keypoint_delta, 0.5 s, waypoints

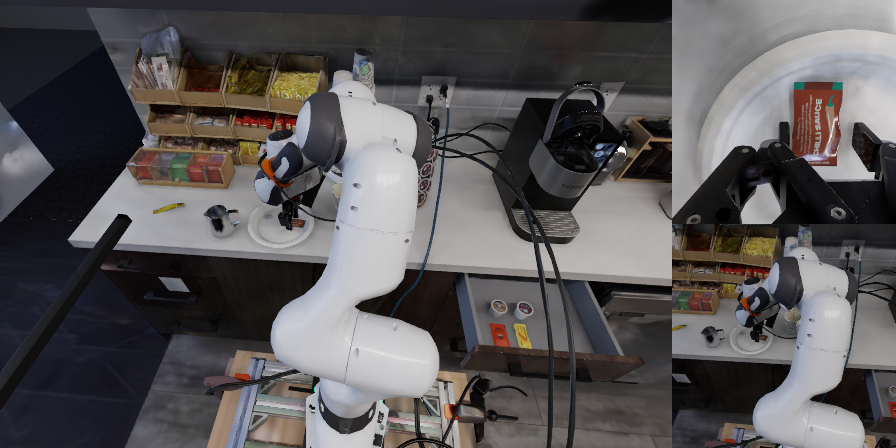R -150 837 768, 0 100 0, -27 0 -96, 55. Camera 852, 0 74 67, 100 0 0

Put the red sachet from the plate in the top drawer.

R499501501491500461512501539
